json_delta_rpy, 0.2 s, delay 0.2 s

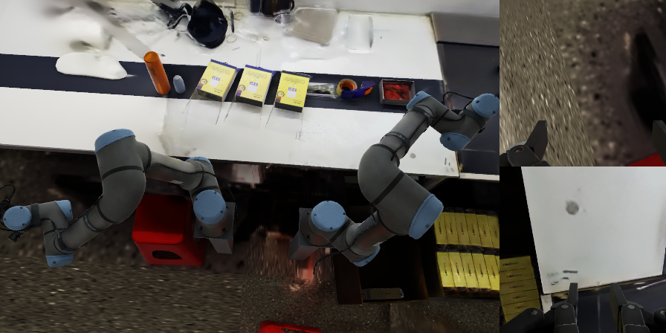R 354 -692 240, 17 -16 -97, 98 -5 18, 30. L -99 943 111, 9 46 -88, 95 -31 -7, 88. Camera -328 45 1475, 37 3 -93, 8 -100 0

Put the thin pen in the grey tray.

{"right": {"position": {"x": -49.3, "y": -14.3, "z": -58.3}, "rotation": {"roll": 2.1, "pitch": 2.3, "yaw": -2.0}}}
